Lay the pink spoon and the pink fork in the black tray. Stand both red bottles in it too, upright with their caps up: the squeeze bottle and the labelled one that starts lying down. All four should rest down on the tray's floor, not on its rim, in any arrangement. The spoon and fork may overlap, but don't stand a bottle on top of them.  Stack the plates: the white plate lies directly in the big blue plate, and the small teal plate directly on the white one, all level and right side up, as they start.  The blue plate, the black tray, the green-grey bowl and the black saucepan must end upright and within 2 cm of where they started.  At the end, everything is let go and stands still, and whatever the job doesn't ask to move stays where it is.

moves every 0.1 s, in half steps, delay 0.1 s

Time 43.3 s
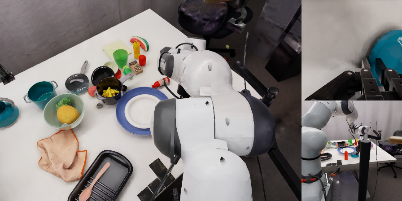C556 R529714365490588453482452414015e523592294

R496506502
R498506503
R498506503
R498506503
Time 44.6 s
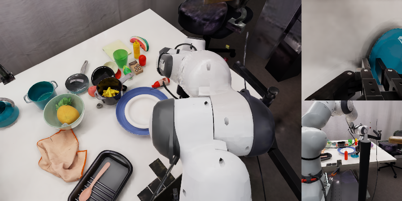C556 R528714365491588454482453413013e522592294

R502504501500500500495
hold
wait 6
R500502500497500500491
R500502500497500500491
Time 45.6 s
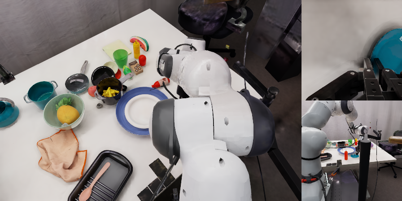C556 R528714365491589454482453413009e522592294

R500502500497500500492
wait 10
R500500500492500501492
R500498500485500503492
R501496498479500504492
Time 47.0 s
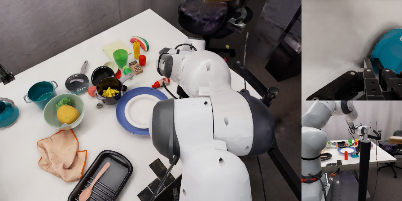C556 R528714365490588453482452414008e522594295

R503494502475500506492
R506488502479500504492
R509482505485502503492
R513472503490502503493
